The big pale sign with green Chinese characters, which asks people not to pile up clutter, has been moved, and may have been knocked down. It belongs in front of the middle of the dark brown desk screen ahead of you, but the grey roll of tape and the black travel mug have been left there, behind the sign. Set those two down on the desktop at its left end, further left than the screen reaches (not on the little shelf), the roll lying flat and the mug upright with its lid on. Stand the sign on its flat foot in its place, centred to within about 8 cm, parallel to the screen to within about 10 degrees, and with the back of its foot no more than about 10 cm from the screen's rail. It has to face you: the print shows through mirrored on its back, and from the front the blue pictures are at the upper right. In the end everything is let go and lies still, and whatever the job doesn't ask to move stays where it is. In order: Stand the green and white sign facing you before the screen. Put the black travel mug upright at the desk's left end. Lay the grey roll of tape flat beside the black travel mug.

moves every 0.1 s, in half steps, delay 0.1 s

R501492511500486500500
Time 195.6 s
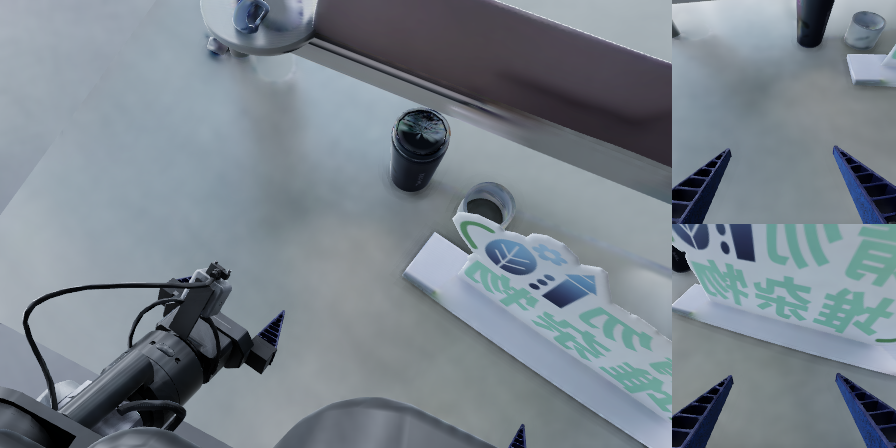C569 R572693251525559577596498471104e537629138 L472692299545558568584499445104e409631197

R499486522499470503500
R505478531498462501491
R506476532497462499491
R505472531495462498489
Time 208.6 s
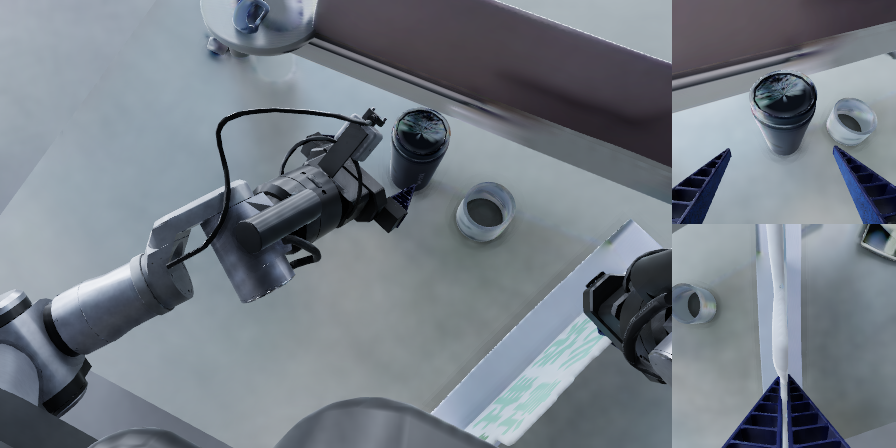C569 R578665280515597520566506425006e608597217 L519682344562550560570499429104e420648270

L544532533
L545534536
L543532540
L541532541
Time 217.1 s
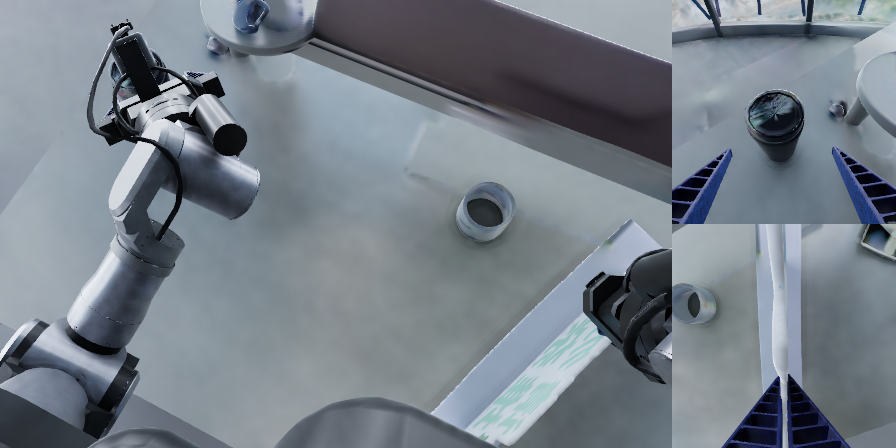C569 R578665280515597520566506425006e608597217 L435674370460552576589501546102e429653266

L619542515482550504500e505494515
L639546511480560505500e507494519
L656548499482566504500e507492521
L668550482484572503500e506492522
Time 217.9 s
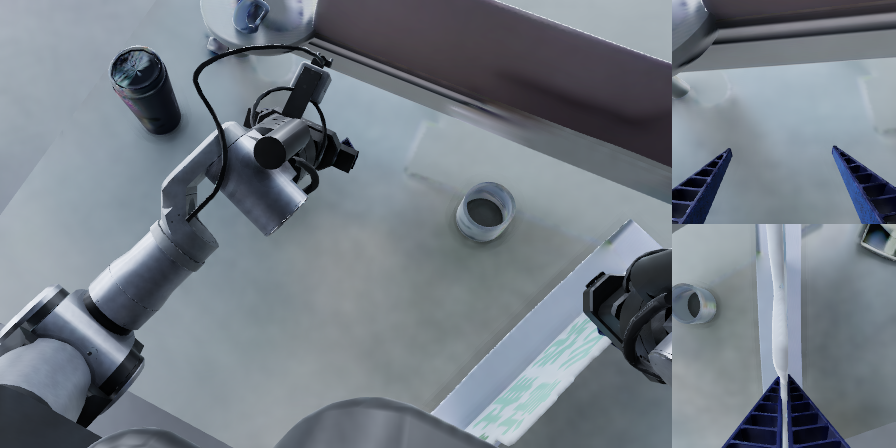C569 R578665280515597520566506425006e608597217 L497694363530570565588507453102e431650273

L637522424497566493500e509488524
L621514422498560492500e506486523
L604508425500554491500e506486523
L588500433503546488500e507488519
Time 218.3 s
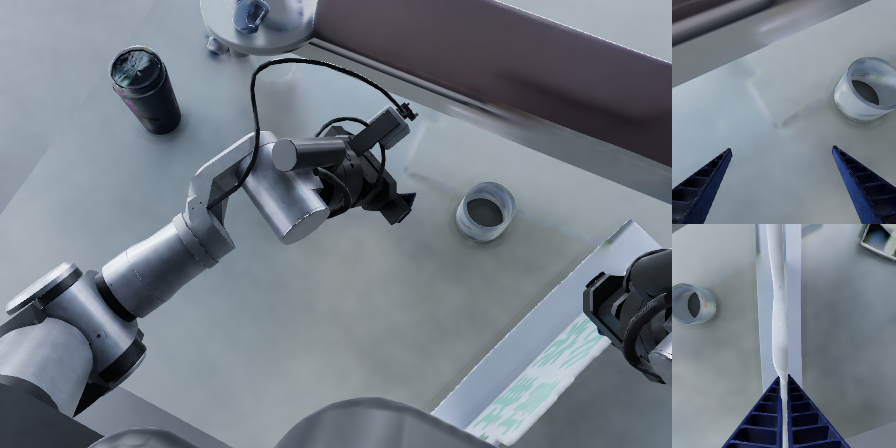C569 R578665280515597520566506425006e608597217 L526698346560569541556501417102e433647278

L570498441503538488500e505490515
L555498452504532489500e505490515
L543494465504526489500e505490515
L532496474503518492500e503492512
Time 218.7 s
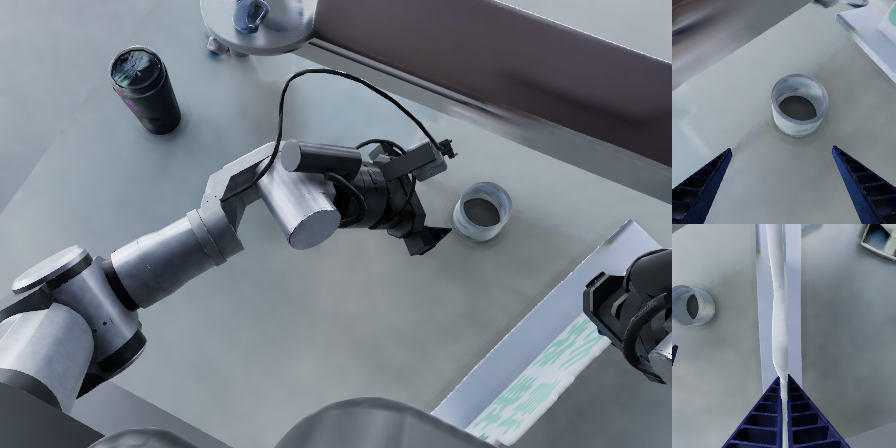C569 R578665280515597520566506425006e608597217 L540697334575562524531499405102e434645281

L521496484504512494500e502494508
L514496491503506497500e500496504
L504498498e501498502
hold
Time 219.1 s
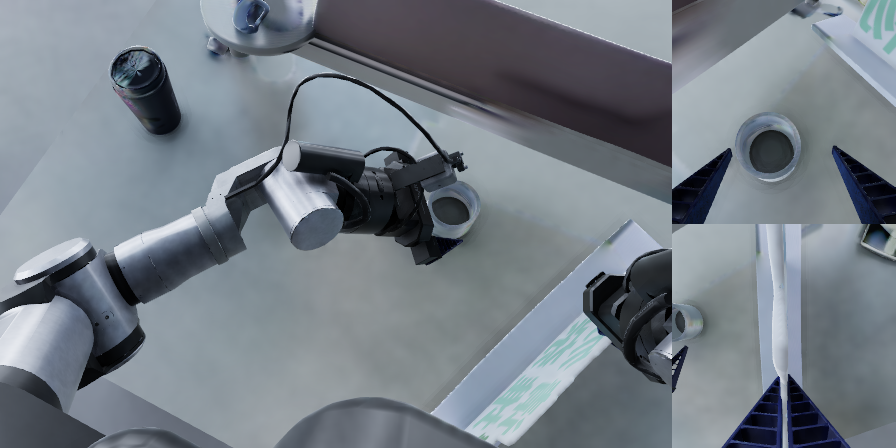C569 R578665280515597520566506425006e608597217 L544697331579559519524499403102e434644283

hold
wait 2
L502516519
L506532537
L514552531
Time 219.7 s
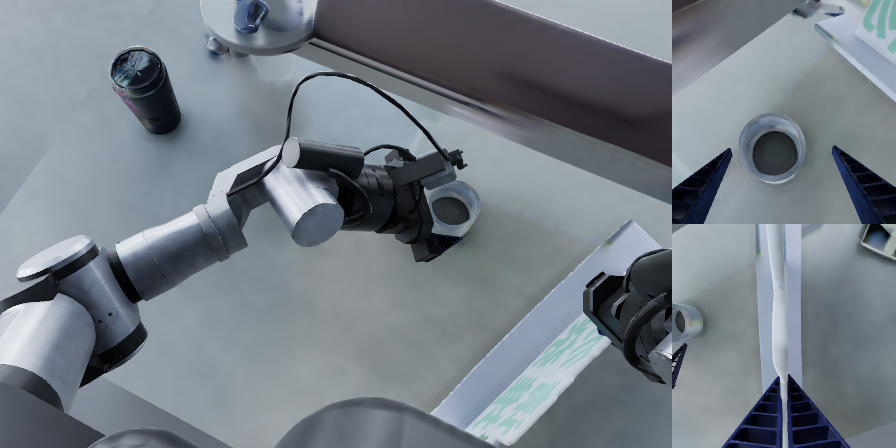C569 R578665280515597520566506425006e608597217 L544698333579558519524500403102e436644283

L523558516
L516538501
L510524502
L511520504
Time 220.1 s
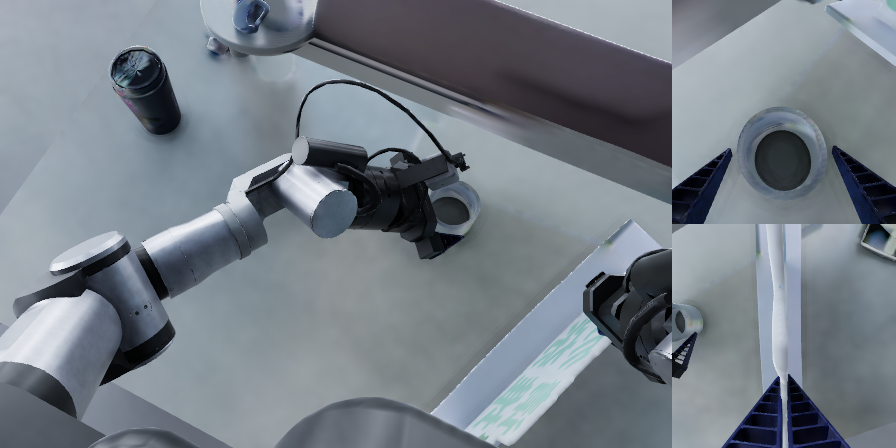C569 R578665280515597520566506425006e608597217 L547707336579559519524500403102e443644284

L507516501499502498460
L504506500499500498460
L503500501500500500460
L502498499500500500460
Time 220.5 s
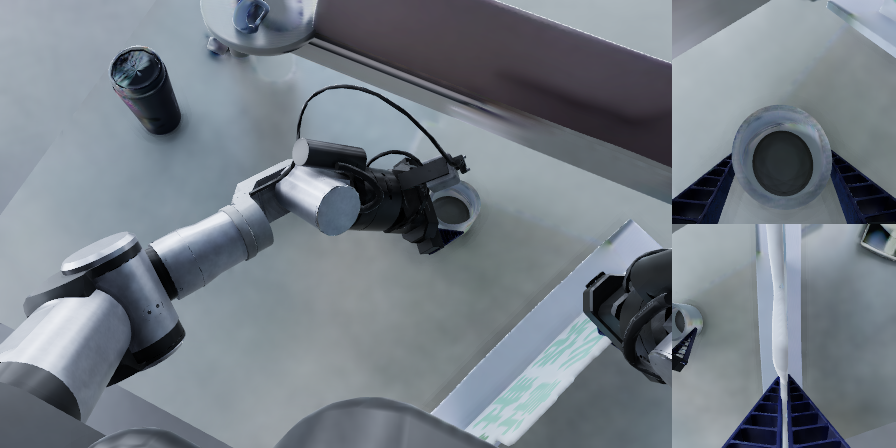C569 R578665280515597520566506425006e608597217 L548710337579558519523500403084e445644284

L502498499500500500460
L502498499500500500460
L502486499
L500470500
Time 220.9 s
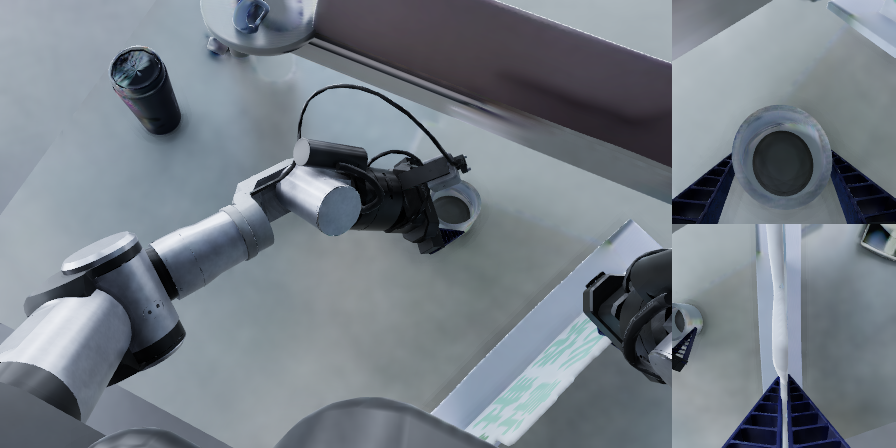C569 R578665280515597520566506425006e608597217 L548709337579558519524499403084e445644284

L500452500
L499444498
L502462499
L500486500
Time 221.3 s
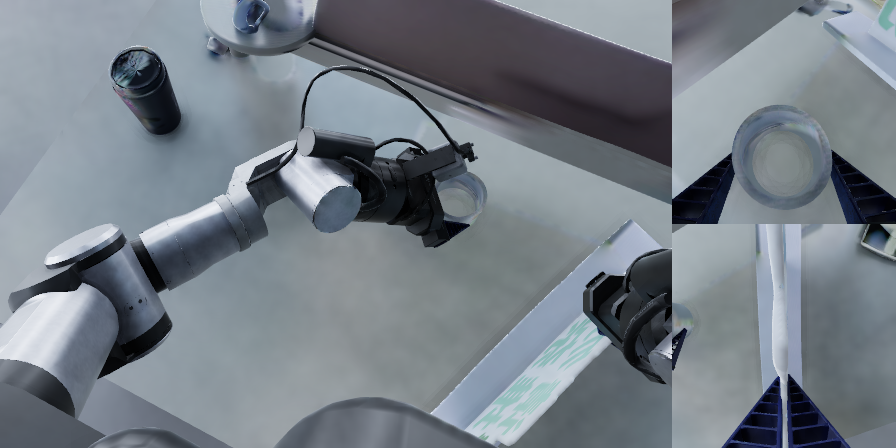C569 R578665280515597520566506425006e608597217 L549700337579558519523499403084e442642286

hold
hold
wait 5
L474502505500496500490
L448504511500492500490
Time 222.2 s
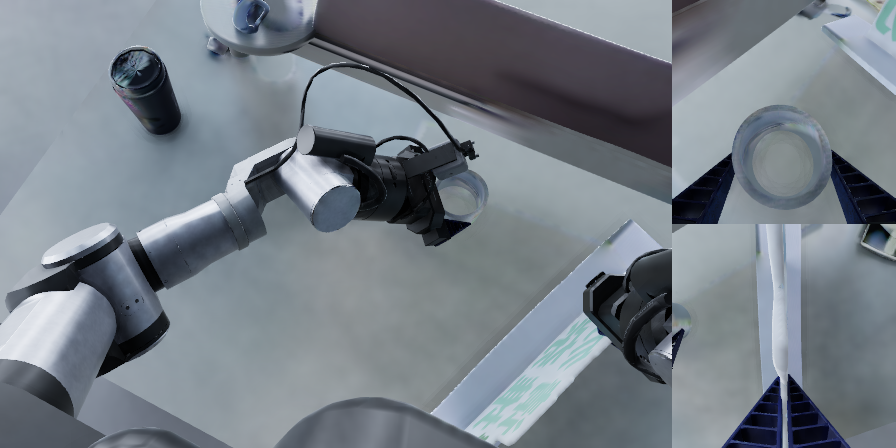C569 R578665280515597520566506425006e608597217 L548699337579558519524500403084e440642286

L434506515500490500490
L435502512499490498490
L433500513500490500490
L433502513500488500490
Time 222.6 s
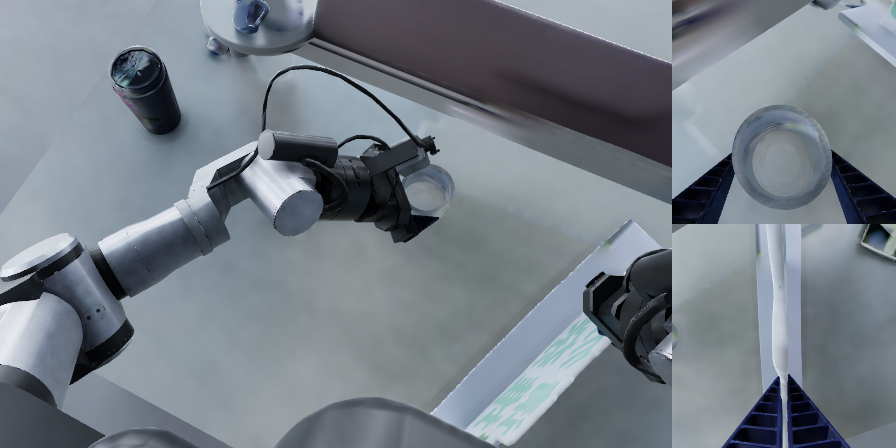C569 R578665280515597520566506425006e608597217 L534701339577559524530499405084e430643283

L435500512502488499490
L434500510502488499490
L434498510499488498490
L434498510499488498490
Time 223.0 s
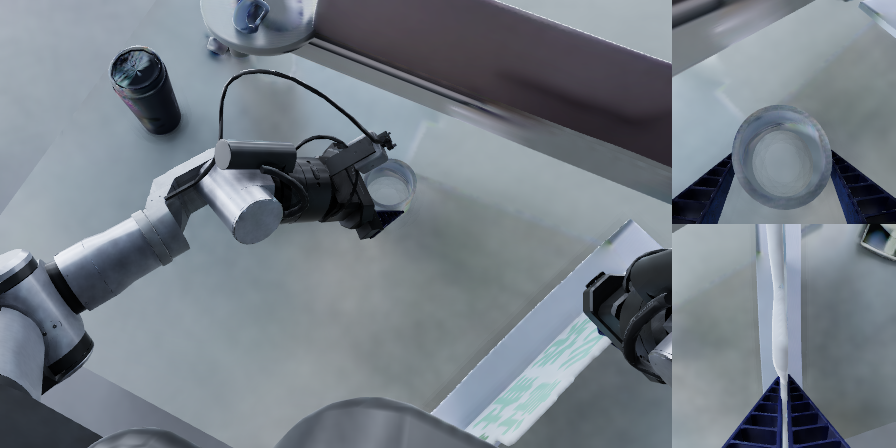C569 R578665280515597520566506425006e608597217 L520701342575559531538500408084e420643279

L433498511500486500490
L433498511500486500490
L433498511502488499490
L433498511502486499490
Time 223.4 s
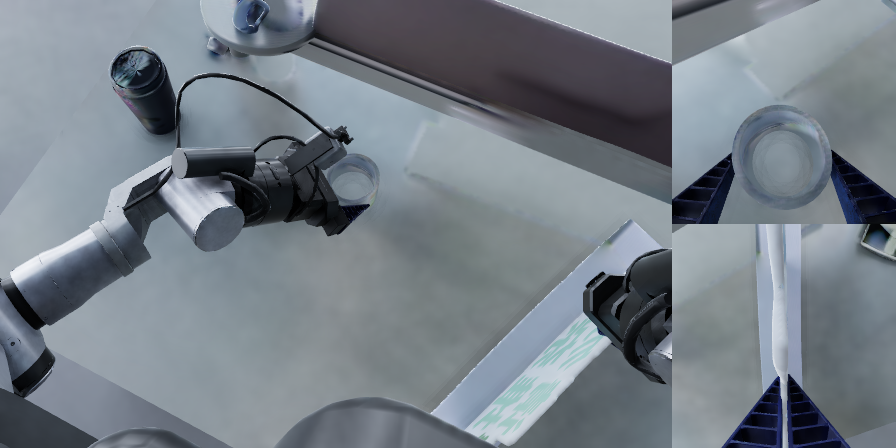C569 R578665280515597520566506425006e608597217 L506701344572559538547500412084e411641274

L434498509500486500490
L434498509499486498490
L433498511499486498490
L432500510500484500490
